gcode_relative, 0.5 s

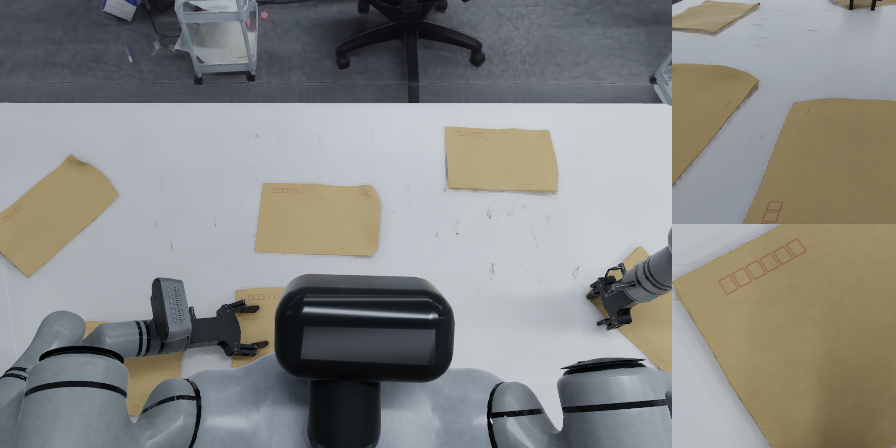R 245 -479 14, 3 1 -100, -98 -17 -3, 47. L 202 158 16, 26 -77 -58, -95 -31 0, 64. Camera -49 7 944, 45 1 -89, 1 -100 0

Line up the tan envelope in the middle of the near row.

T1 G91 G1 X4.5 Y-7.7 Z0.2 A0.0 B-0.2 C17.4 S46.0
T2 G91 G1 X18.2 Y-15.6 Z0.4 A-0.4 B-0.1 C-1.8 S64.0
